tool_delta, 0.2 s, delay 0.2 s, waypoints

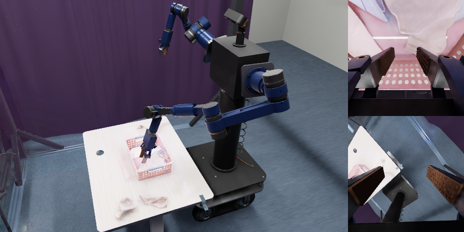R -82 748 1828, -26 96 -8, 35 17 92, 75. L -181 1116 1192, -33 94 -12, 34 0 -94, 43. Camera 1159, 0 56 83, 100 0 0

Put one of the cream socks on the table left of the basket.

R500500500 L509503514500501500502
